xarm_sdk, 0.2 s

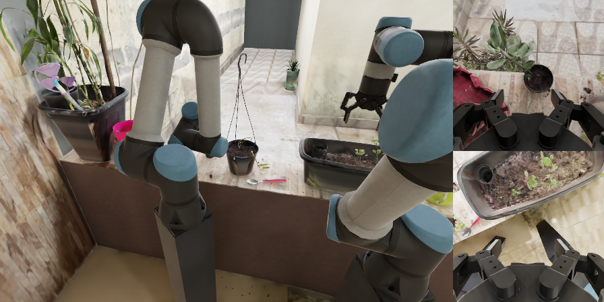R 300 -196 355, -2 -1 -100, -34 -94 1, 85. L 436 416 87, 51 8 -86, 14 -99 -1, 78. Camera -499 12 712, 80 25 -55, 29 -96 0
right.set_servo_cartesian([300.2, -195.8, 355.1, 179.3, 0.8, -20.0])
right.set_gripper_position(850)
left.set_servo_cartesian([436.2, 415.7, 87.3, -179.5, -30.9, 7.9])
left.set_gripper_position(781)

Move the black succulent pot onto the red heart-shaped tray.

left.set_servo_cartesian([452.3, 402.1, 87.3, -179.8, -28.4, 16.5])
left.set_gripper_position(783)
